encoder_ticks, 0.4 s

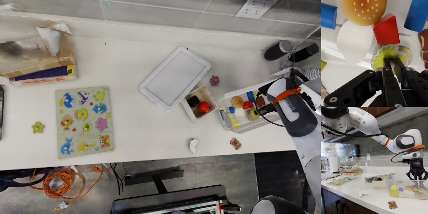R joints -11 38 -32 -93 14 122 112, 528 -415 60, -11 -4 -99, 39 -92 -1, 11. Camera 454 200 700, 16 -17 -97, -4 -99 17
1925,2480,1681,989,2206,3434,3319,11

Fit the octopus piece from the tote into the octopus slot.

2054,2277,1681,876,2072,3374,3216,0
